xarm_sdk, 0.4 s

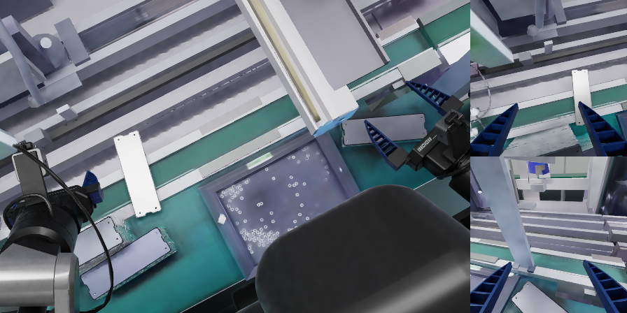R 241 -321 129, 93 25 -27, 26 -97 -3, 102. L 377 246 179, 52 -14 -85, -20 -98 4, 86. Camera 146 45 1145, 14 -8 -99, -47 -88 0
right.set_servo_cartesian([240.8, -321.4, 129.5, -174.3, -74.4, 9.4])
right.set_gripper_position(850)
left.set_servo_cartesian([377.3, 246.4, 179.3, 177.3, -32.2, -10.3])
left.set_gripper_position(719)

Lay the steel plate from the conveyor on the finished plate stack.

left.set_servo_cartesian([422.0, 156.1, 92.0, 180.0, -4.9, -11.0])
left.set_gripper_position(600)
